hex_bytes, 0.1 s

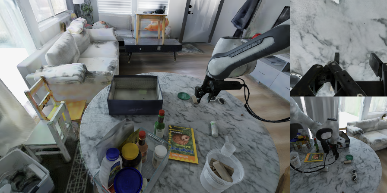R 352 483 611, -1 100 3, -99 0 -15, 55. Camera 586, 3 61 79, 100 -5 0

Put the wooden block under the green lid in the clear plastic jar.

7567DE8347FA80485C5D3
